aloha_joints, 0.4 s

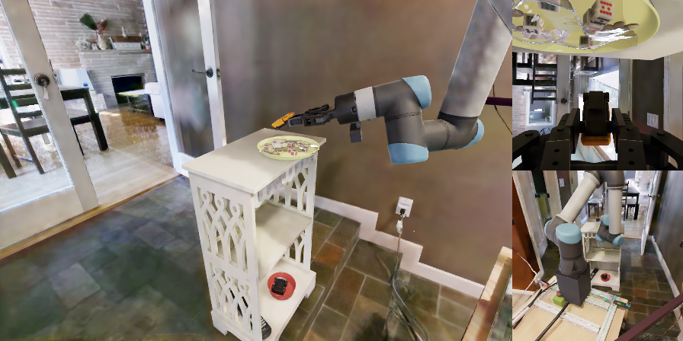R joints -207 -45 131 -239 -36 156, 600 65 112, 84 47 -27, -50 87 -2, 27. Camera 148 585 278, 70 -57 -42, -64 -76 -4
[-3.618, -0.785, 2.286, -4.170, -0.635, 2.730, 0.31]

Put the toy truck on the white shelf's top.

[-3.493, -0.678, 2.230, -4.325, -0.827, 2.822, 0.00]
